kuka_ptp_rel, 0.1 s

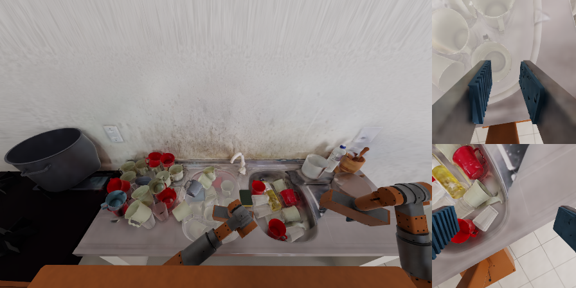R joints 112 -58 -82 -121 27 125 34, 351 -486 311, 30 -17 -94, -50 -87 0, 87. L joints -94 -122 151 -81 23 101 -47, 365 -64 198, 25 -4 -97, -17 -99 0, 25. Torso joints 359. Base. Camera 56 1 925, 77 1 -63, 1 -100 -1

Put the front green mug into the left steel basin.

R: GRIP(87.8)
L: PTP_REL {A1 -0.82, A2 0.07, A3 0.69, A4 -0.40, A5 -1.27, A6 0.69, A7 -0.56}
L: GRIP(26.1)
